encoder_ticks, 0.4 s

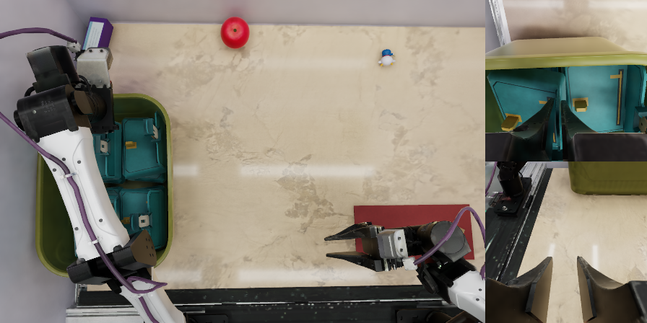R joints 29 86 28 48 -66 -9, 207 -14 161, -10 99 -7, 99 10 -2, 30. L joints 18 142 152 -82 5 17, 478 457 155, 31 1 -95, 1 -100 -1, 3. Camera 307 199 870, 12 -4 -99, -1 -100 4
2378,3030,2368,2593,1293,1948,30,2253,3661,3777,1112,2108,2239,3

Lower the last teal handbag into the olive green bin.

2378,3030,2368,2593,1293,1948,30,2255,3674,3788,1133,2107,2230,0
